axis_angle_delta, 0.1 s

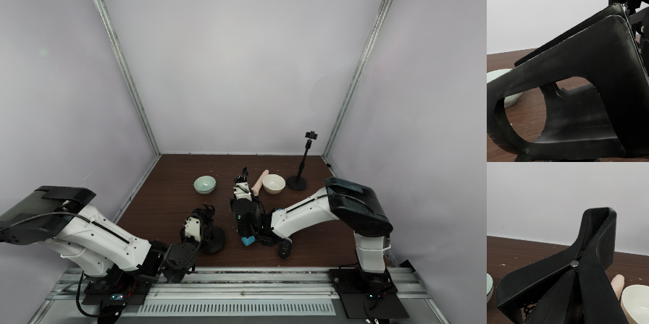R 266 -2 185, 100 4 -4, 4 -99 12, 25. L 145 126 136, 93 -34 -15, -34 -94 -1, 24. Camera -187 11 670, 79 -2 -62, -1 -100 2

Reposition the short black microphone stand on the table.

right position: 1.6 1.2 5.3; rotation: 0.74 -0.12 0.66 4.9; gripper: 0.0
left position: 0.2 -0.1 0.7; gripper: 0.0
